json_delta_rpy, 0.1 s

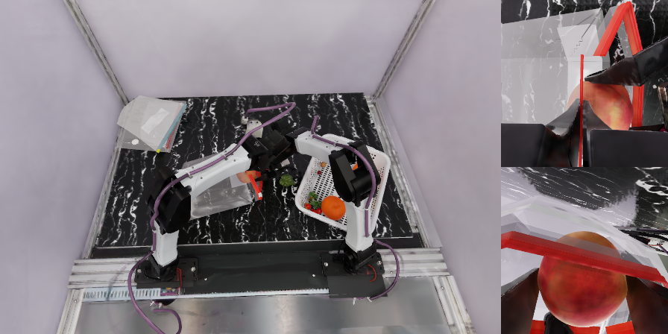R 317 25 93, -13 72 -68, -86 -42 -28, 75. L 323 46 154, 67 25 -70, 15 -97 -21, 1. Camera -176 37 954, 51 -2 -86, -3 -100 0

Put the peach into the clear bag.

{"right": {"position": {"x": -0.3, "y": 2.4, "z": -1.6}, "rotation": {"roll": -0.1, "pitch": 0.0, "yaw": -0.1}, "grip": 0.39}, "left": {"position": {"x": -0.1, "y": -0.1, "z": -1.2}, "grip": 0.00}}
